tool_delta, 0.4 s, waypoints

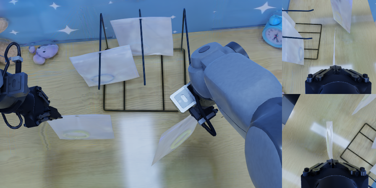R 126 1037 307, -1 100 3, -60 -3 80, 2. L -196 1030 297, 42 91 3, 7 0 -100, 2. Camera 1328, 0 95 33, 100 0 0

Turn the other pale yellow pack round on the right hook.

R452531502534509559498 L500500500500500500498
